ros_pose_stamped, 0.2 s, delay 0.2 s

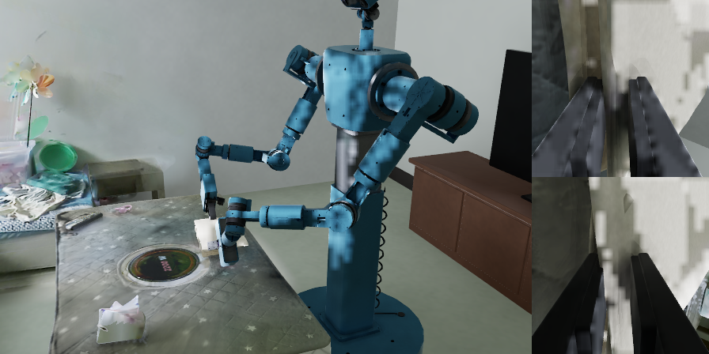R 440 -292 39, 11 80 -58, 8 58 81, 10. L 483 -42 42, -11 -80 -59, -6 -59 81, 9. Base. Camera 949 1496 877, -35 -87 -34, -93 38 0
right_pose: {position: {x: 0.4403, y: -0.2915, z: 0.0391}, orientation: {x: 0.061, y: 0.888, z: 0.455, w: 0.031}}
right_gripper: {position: 0.0099}
left_pose: {position: {x: 0.4825, y: -0.0418, z: 0.0425}, orientation: {x: 0.890, y: -0.054, z: -0.036, w: 0.452}}
left_gripper: {position: 0.0093}
base: {forward: 0.0000, left: 0.0000, turn_left: 0.000}

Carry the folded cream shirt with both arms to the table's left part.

right_pose: {position: {x: 0.4408, y: -0.2912, z: 0.0673}, orientation: {x: 0.058, y: 0.888, z: 0.455, w: 0.032}}
right_gripper: {position: 0.0059}
left_pose: {position: {x: 0.4830, y: -0.0415, z: 0.0696}, orientation: {x: 0.890, y: -0.055, z: -0.035, w: 0.452}}
left_gripper: {position: 0.0021}
